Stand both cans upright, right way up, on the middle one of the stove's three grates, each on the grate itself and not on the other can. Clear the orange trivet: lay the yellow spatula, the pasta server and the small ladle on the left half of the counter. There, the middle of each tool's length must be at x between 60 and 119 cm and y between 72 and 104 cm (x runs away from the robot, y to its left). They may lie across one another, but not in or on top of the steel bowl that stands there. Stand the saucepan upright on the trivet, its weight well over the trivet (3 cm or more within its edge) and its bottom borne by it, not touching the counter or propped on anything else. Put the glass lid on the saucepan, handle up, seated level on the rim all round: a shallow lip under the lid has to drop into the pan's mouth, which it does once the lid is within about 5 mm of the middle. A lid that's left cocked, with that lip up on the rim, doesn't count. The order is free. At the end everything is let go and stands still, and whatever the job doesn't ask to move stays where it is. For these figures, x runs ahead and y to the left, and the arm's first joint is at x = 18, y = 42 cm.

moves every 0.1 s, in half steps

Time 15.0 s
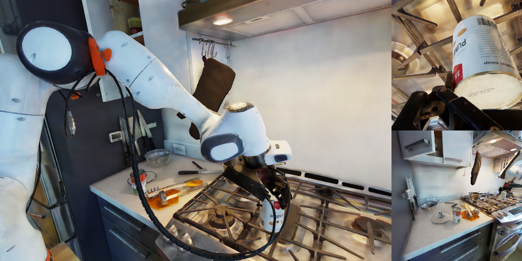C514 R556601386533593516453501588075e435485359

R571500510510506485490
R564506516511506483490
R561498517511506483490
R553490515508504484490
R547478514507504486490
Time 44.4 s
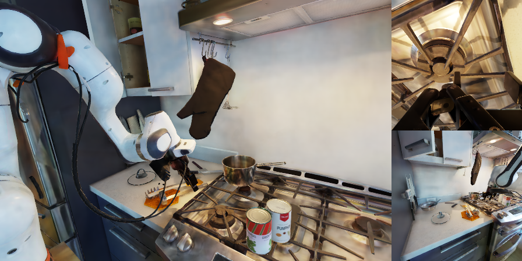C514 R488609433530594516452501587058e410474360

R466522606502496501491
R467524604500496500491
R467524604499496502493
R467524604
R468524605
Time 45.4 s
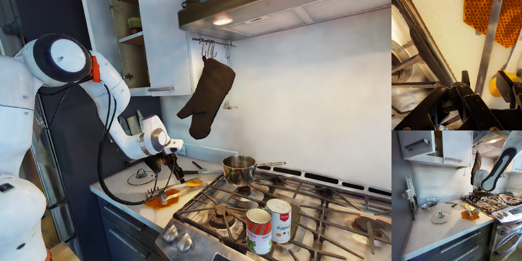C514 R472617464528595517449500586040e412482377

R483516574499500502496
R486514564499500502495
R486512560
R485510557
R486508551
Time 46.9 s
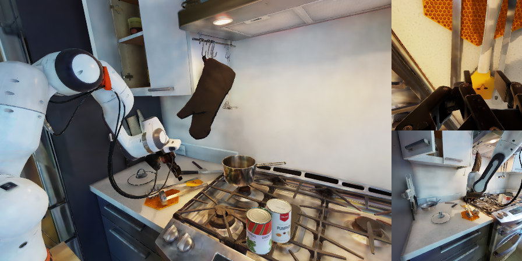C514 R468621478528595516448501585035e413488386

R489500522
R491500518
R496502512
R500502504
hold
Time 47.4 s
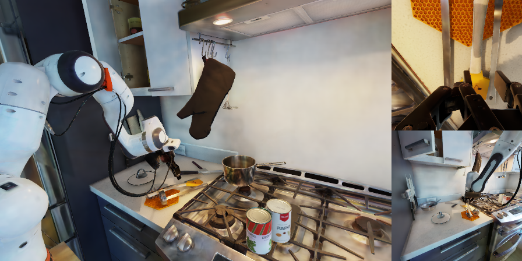C514 R467621480526595516449500586035e413489387

R504500497
R504498497
R504498497
hold
hold
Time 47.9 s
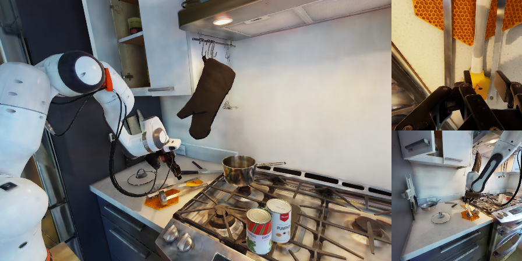C514 R467621480526595516448500586035e413489387

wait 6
R505522503500498500500
R510544507
R510544507
R515552514501496498500
R517552520503494499500
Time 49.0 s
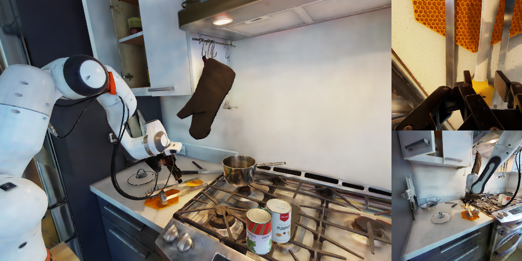C514 R468627479525596514448501585035e415492389

R518550522504494497500
R519546520505494498500
R517540520505496498500
R515532519504496497500
R514528518504496497500
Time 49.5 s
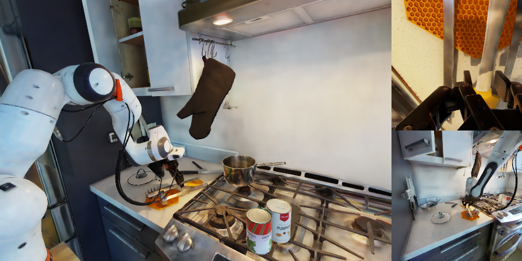C514 R470634481525596514447501585035e417496393

R514524518504496496500
R512524517506496496500
R513524515504496496500
R512520512504496496500
R513514511504496496500
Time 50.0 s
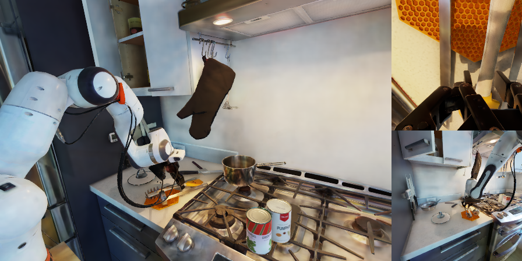C514 R470637482524596515446501584035e418498395

R513510511504496496500
R511506510504496496500
R512506508504496496500
R510506507
R508506506
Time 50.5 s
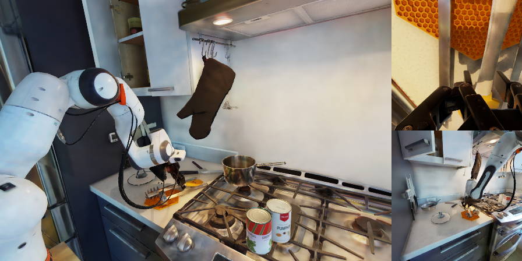C514 R471637483525595516445500584035e419499395

R504504504
R501502503
hold
hold
hold
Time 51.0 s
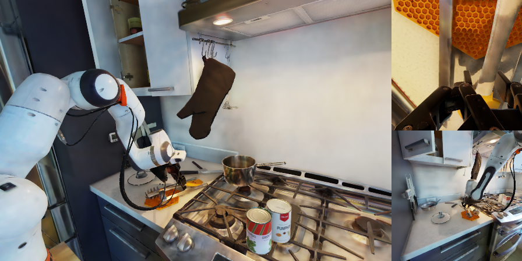C514 R472638483526595517444500583035e419500396

hold
hold
hold
hold
hold
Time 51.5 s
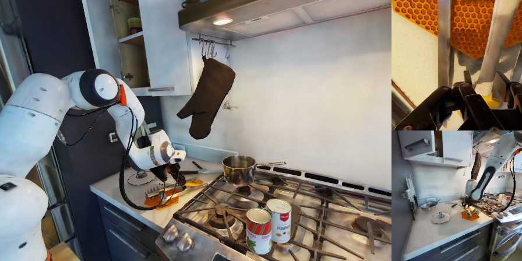C514 R471638483526595517445500583035e418500396

R498498499499502502465
R498498499499500502465
R498498499499500502467
R498498499499500502477
R498500499499500502481
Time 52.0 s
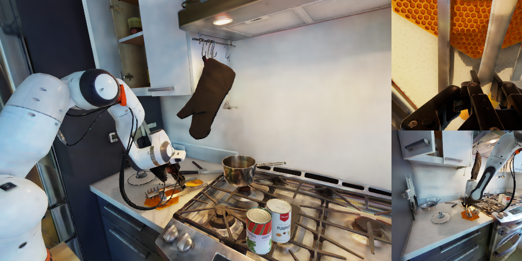C514 R471638483526595517445500583019e418500396

R498500499499500502481
R498500499499500502481
hold
hold
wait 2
R499480497
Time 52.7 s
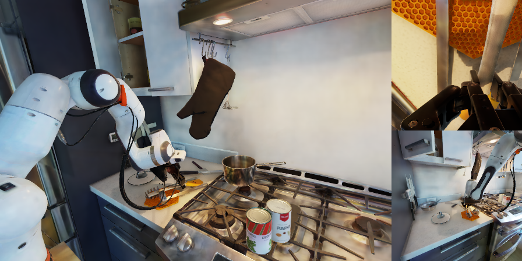C514 R471638483526595517445499584019e419499396

R500462496
R487428487498502499490
R470398479499504497490
R443414463501508498490
R417440448501512498490
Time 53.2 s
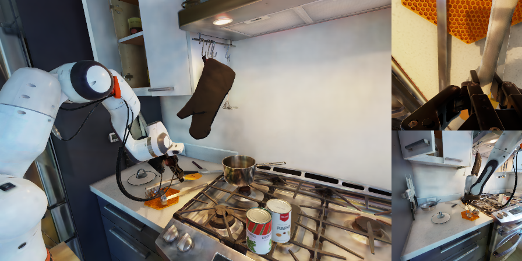C514 R469627483527595517447500585019e415494391

R398472436501516498490
R394490439500518496490
R395496446503518495490
R400494455503520495490
R402490467505520494490
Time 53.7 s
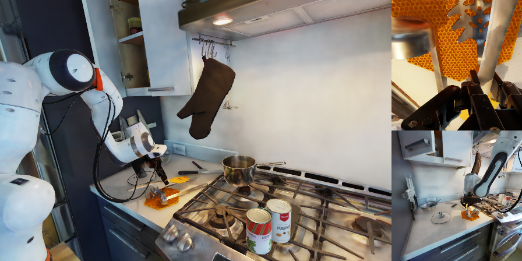C514 R449627477529595513456501590019e405487388

R404488477505520494490
R405488484505520494490
R406488496503520495490
R410490507503520495490
R414490516504520493490
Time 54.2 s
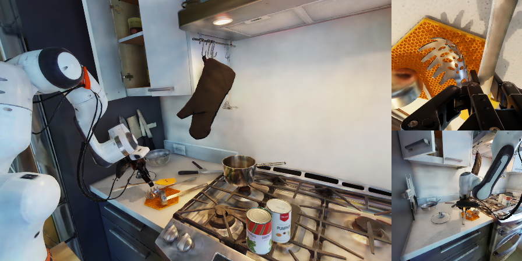C514 R430627477533594510467501594019e396486388

R420492532504518493490
R424494545504518493490
R428500556504518493490
R439526555504516493490
R453546550503514495490
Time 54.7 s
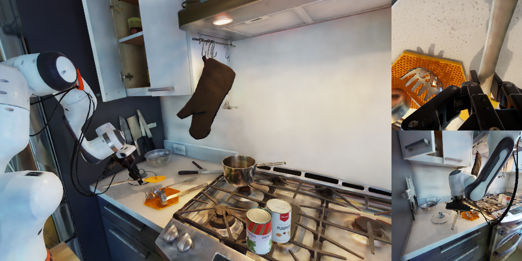C514 R416626483537593508475501597019e389488390

R465558543502512496490
R475558537502510496490
R482548531502508496490
R488538523503506499490
R491532518
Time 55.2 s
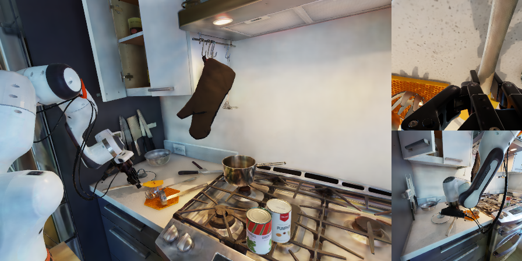C514 R412634487538592507479502598019e386494397

R496528513
R496526512
R495526511
R494526513
R493524514
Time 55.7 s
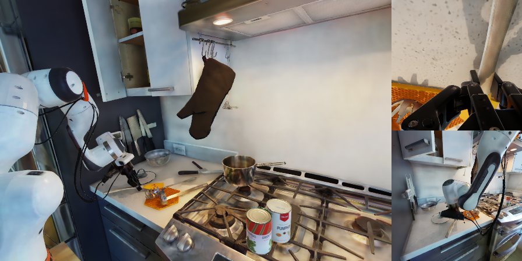C514 R412638487538592505480503598019e386496399

R493520514
R492514516506500501490
R493512514506500501490
R493512514506500501490
R493512514506500501490
R493512514506500501490
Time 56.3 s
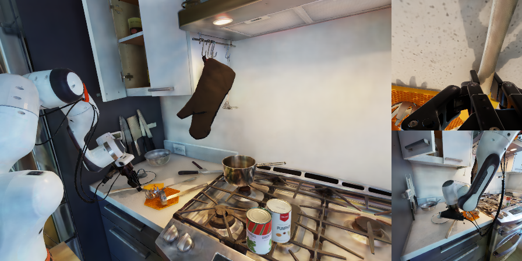C514 R412639487538592505481502598019e386497400

R494510513
R496508509
R499504506
R504498502
R504498500
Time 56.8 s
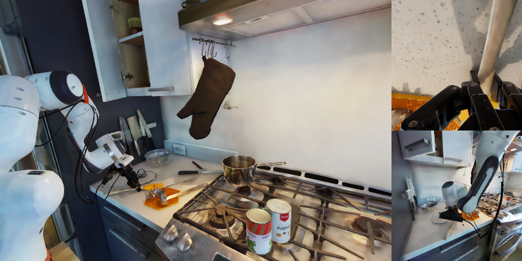C514 R411640489538592508480500598019e385498401

R504498497
R504498497
hold
hold
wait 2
R499498497500500500524
